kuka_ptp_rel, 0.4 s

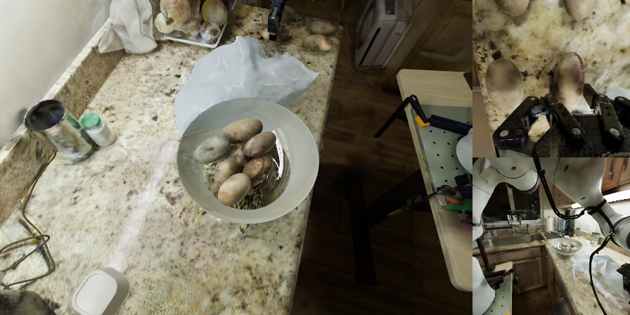R joints -16 37 -20 -99 17 132 -33, 551 -378 32, -1 -1 -100, 22 98 -1, 49. Camera 615 361 585, 4 -46 -89, -100 -7 -1

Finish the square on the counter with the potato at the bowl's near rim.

PTP_REL {A1 -0.02, A2 -2.31, A3 -0.35, A4 0.10, A5 -0.62, A6 -2.35, A7 0.13}
GRIP(64.7)
